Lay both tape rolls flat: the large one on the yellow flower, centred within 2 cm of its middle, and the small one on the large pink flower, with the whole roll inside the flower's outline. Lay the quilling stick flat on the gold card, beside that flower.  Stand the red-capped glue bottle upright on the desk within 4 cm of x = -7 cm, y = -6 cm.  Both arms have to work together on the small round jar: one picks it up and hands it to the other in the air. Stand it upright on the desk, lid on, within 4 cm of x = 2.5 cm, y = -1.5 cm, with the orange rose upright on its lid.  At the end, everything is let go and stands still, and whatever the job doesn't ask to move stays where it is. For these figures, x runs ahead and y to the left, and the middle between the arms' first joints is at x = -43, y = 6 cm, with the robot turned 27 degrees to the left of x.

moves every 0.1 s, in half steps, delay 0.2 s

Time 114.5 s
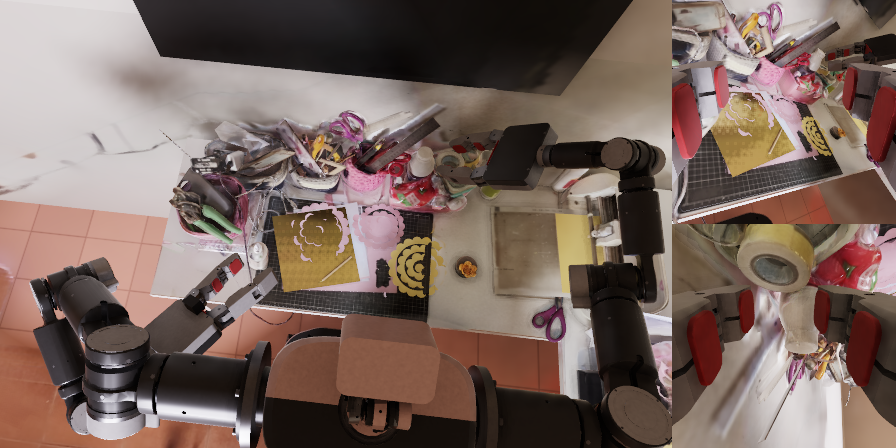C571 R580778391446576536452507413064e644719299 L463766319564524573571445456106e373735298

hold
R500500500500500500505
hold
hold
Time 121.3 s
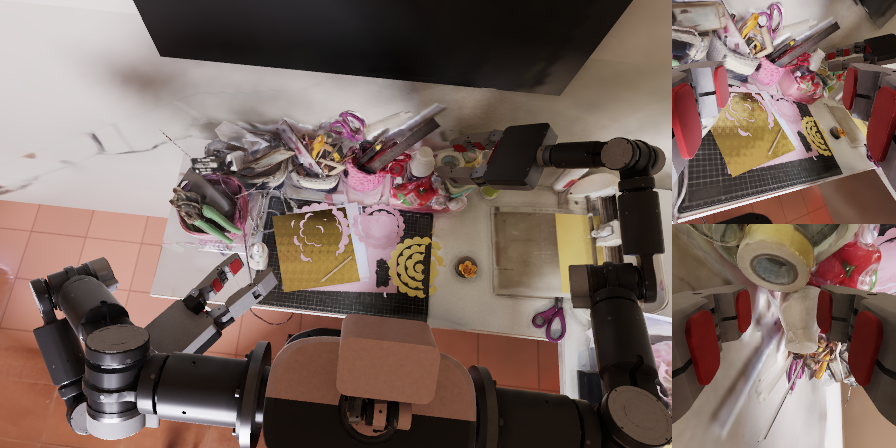C571 R580778391446576536452507413063e644719299 L463766319564524573571445456106e373735298

R501500498500500500506
R501502506500502507520
R500504514500504514522
R502512515499506516510
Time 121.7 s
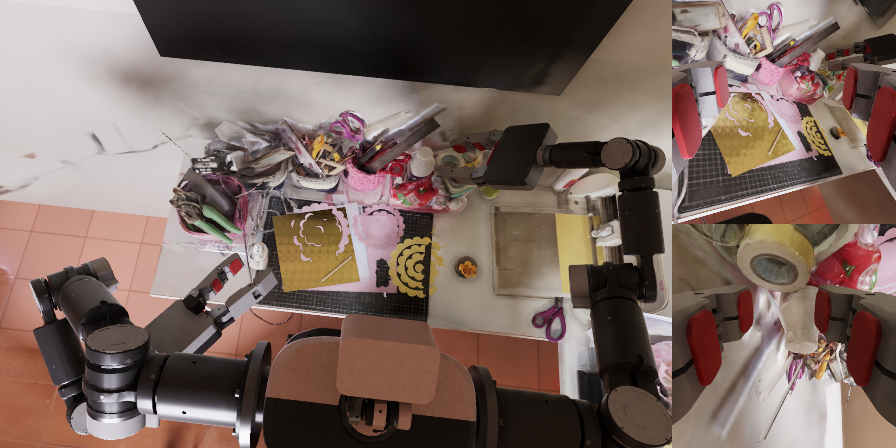C571 R579777392445575536452507413078e644720299 L463766319564524573571445456106e373735298

R503518514500506514500
R502524508501504510500
R501526506500502507500
R499526502
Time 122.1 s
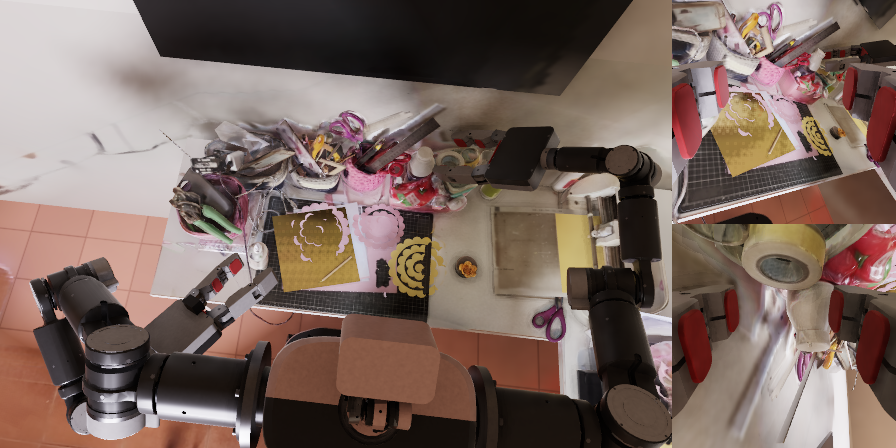C571 R580781395439569539448502415087e645724298 L463766319564524573571445456106e373735298

R500526500
R501524498
R501520498
R498516499
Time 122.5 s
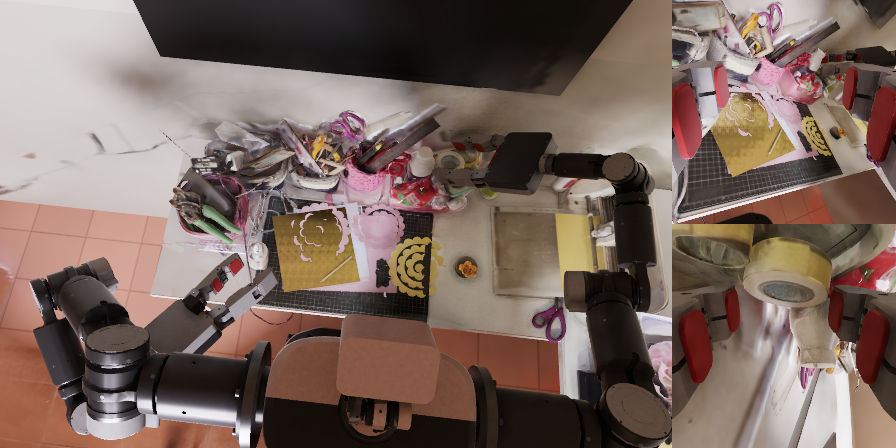C571 R580786395438568539448502415087e645727297 L463766319564524573571445456106e373735298

R498512499
R502518494498500499488
R500506496497502501490
R502504497
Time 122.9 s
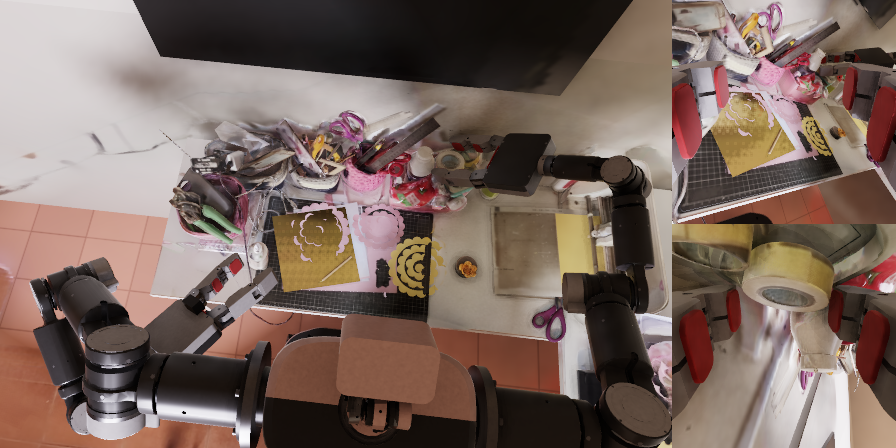C571 R580787396437567540448503414076e645728296 L463766319564524573571445456106e373735298

R501502498500500500496
R501502498500500500492
hold
R501504498497502501506
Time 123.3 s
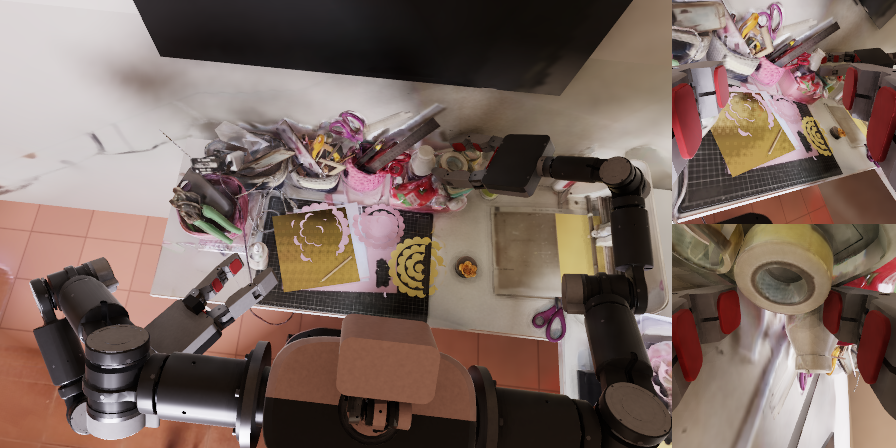C571 R580787396438567540448503414064e645729296 L463766319564524573571445456106e373735298

hold
hold
hold
hold
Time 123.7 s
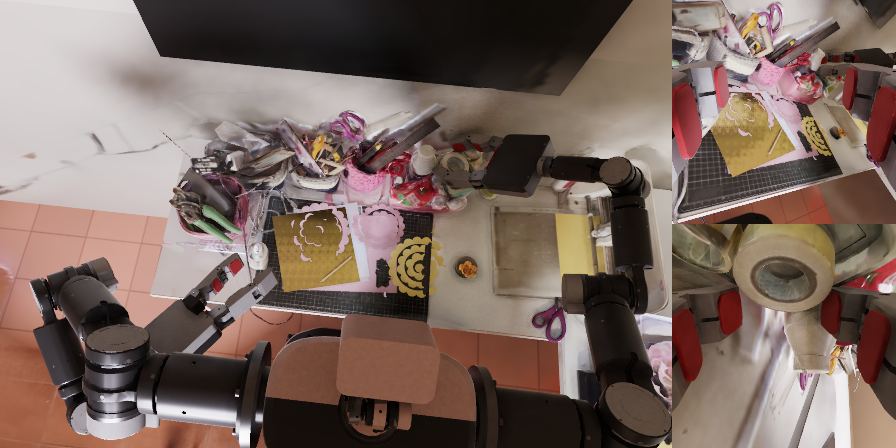C571 R580787396438567540448502415065e645729296 L463766319564524573571445456106e373735298

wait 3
R501500498
hold
R501496498
R500492500
R499482497
R500474493
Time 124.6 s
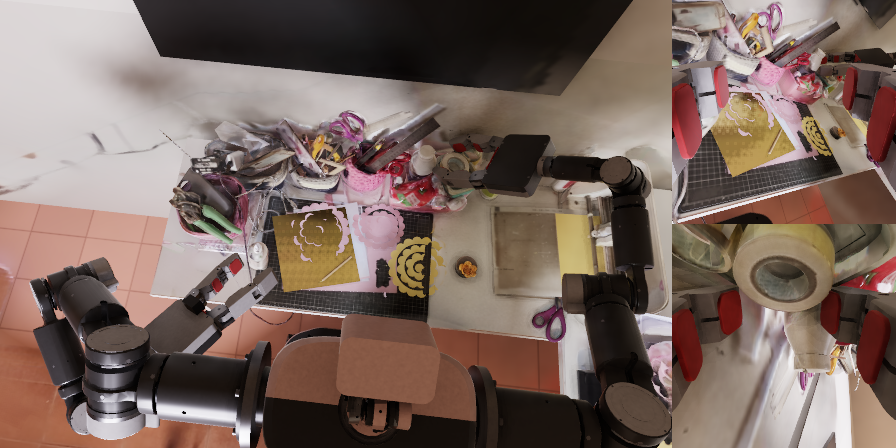C571 R580787395438568540447501415065e645729296 L463766319564524573571445456106e373735298

R500484496
R500484496
R500476493
R500482496
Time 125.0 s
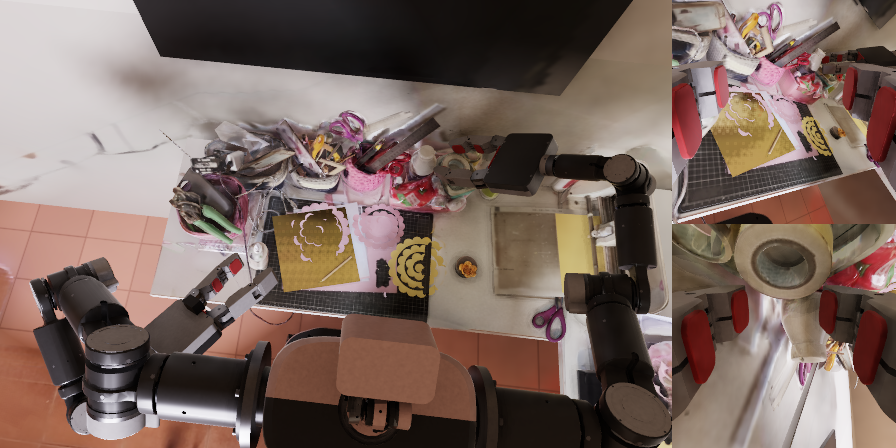C571 R580784393438568539447500415062e646728296 L463766319564524573571445456106e373735298

R500480496
R499474494
R499478497500500500505
R501492498
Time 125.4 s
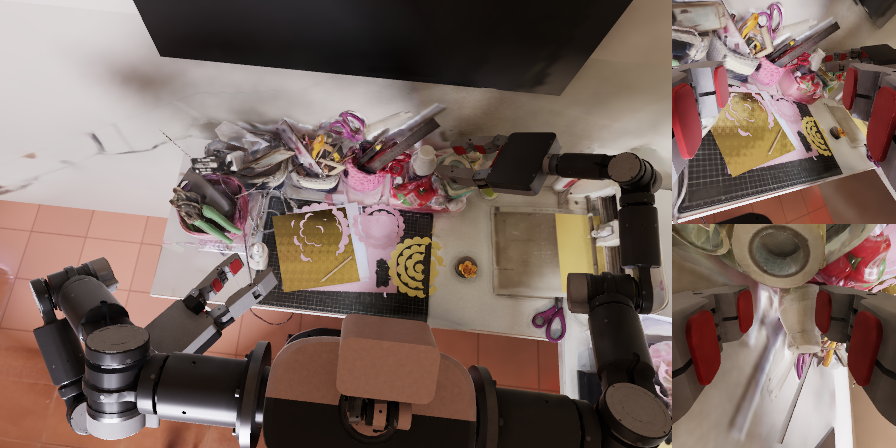C571 R580779392438568539447500415066e646727296 L463766319564524573571445456106e373735298

hold
R500500500500500500505
hold
hold
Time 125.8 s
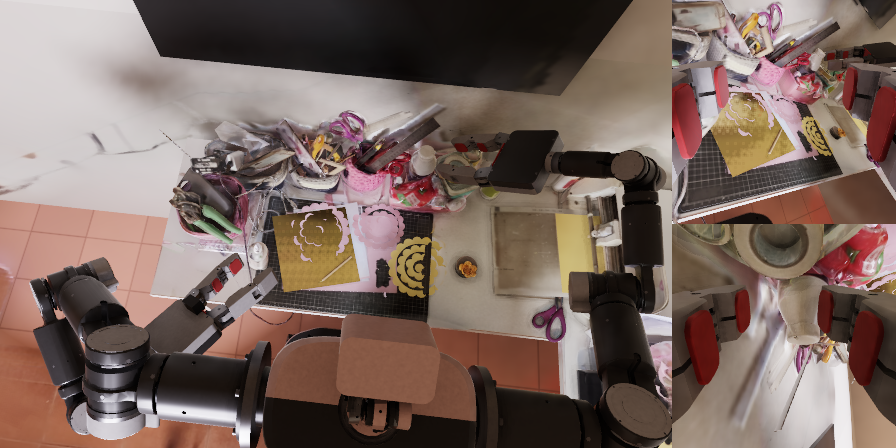C571 R580778392438568539447501415064e647726296 L463766319564524573571445456106e373735298

hold
hold
hold
hold
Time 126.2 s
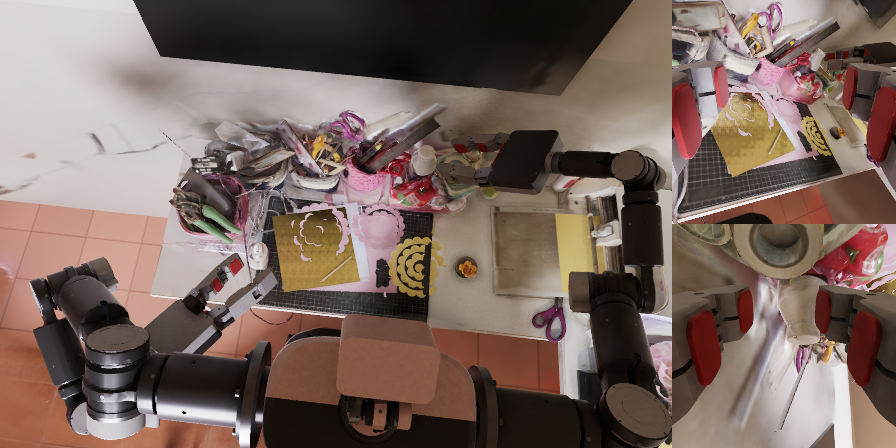C571 R580778392438568539447501415066e647726296 L463766319564524573571445456106e373735298

hold
R500500500500500500505
hold
hold
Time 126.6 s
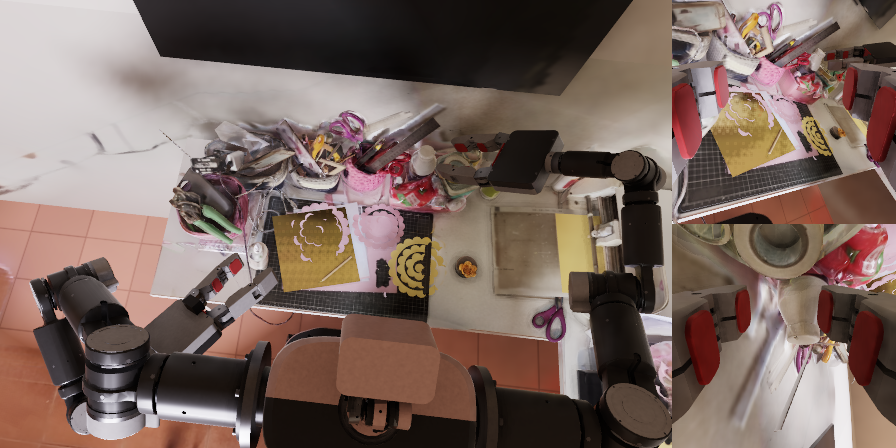C571 R580778392438568539447501415066e647726296 L463766319564524573571445456106e373735298

R500500500501500498506
hold
hold
hold
